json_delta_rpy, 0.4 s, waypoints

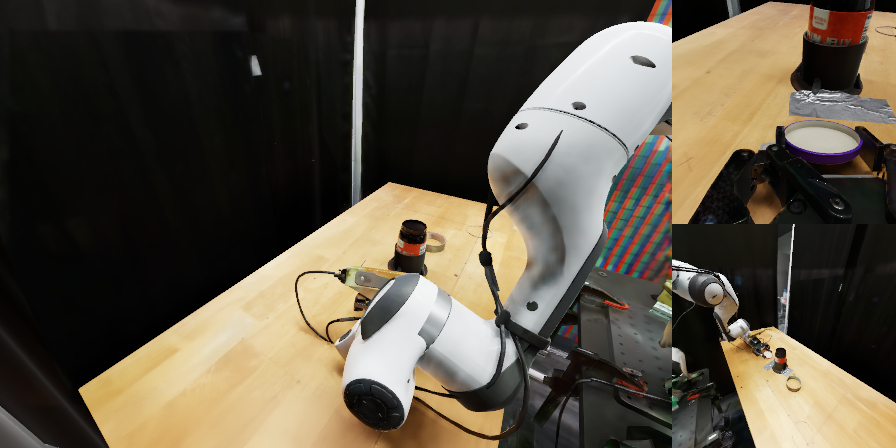R 555 223 20, 39 -84 -37, -91 -42 1, 66. Camera 350 662 470, 56 -66 -49, -77 -64 0

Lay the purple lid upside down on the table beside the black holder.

{"arm": {"position": {"x": -0.2, "y": -0.7, "z": 1.6}, "rotation": {"roll": 0.1, "pitch": -0.1, "yaw": 0.0}, "grip": 0.92}}
